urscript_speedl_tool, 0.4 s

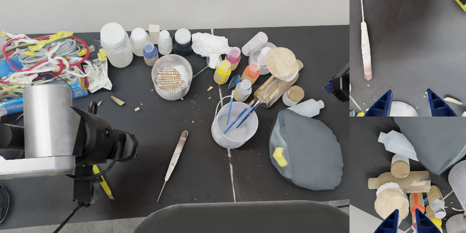R 309 680 231, -14 98 11, -72 -3 -69, 17. L -111 755 118, 22 97 8, -95 20 23, 36. Camera 885, 0 97 23, 100 0 0

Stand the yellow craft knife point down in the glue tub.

speedl(in_tool([0.000, 0.000, 0.000, 0.00, 0.00, 0.00]), a=5) # right
rq_move(212) # right
speedl(in_tool([0.046, 0.102, 0.022, 0.00, 0.22, -0.30]), a=5) # left
rq_move(166) # left
